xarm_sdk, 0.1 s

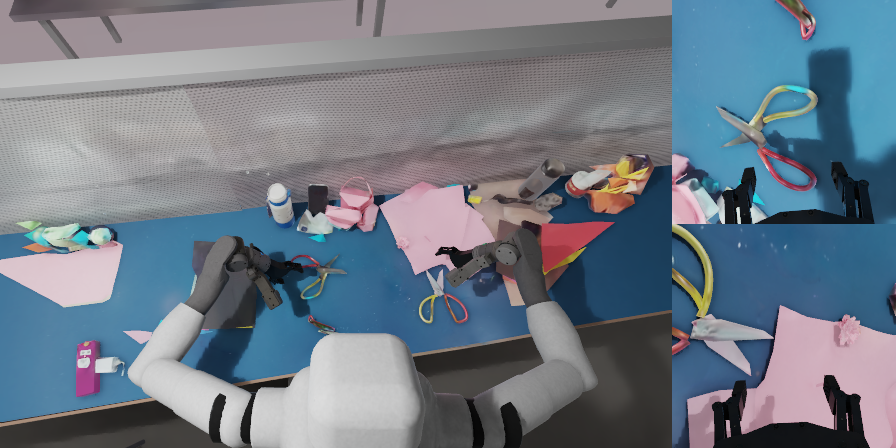R 435 -310 100, 11 45 -89, 70 60 39, 72. L 378 194 100, 2 -50 -87, -37 80 -47, 72. Camera 56 57 1256, 40 0 -92, 2 -100 1
right.set_servo_cartesian([434.9, -310.4, 100.5, 156.2, -14.0, 137.0])
right.set_gripper_position(850)
left.set_servo_cartesian([377.9, 193.6, 99.6, -151.7, -9.8, -160.7])
left.set_gripper_position(850)

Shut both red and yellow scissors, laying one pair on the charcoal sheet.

right.set_servo_cartesian([434.3, -311.0, 97.7, 157.7, -12.6, 140.3])
left.set_servo_cartesian([384.0, 180.3, 97.9, -152.7, -8.5, -164.9])
